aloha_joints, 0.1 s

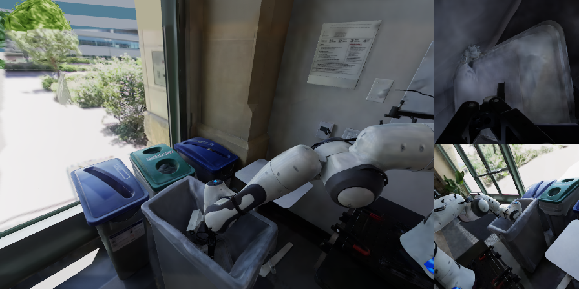R joints 33 97 -9 -50 30 137 144, 559 334 -94, -16 12 -98, 68 -70 -20, 69. Camera 198 686 698, 65 -61 -44, -66 -75 6
[0.582, 1.687, -0.149, -0.864, 0.526, 2.396, 2.518, 0.78]

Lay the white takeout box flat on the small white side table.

[0.583, 1.682, -0.151, -0.872, 0.523, 2.393, 2.519, 0.33]
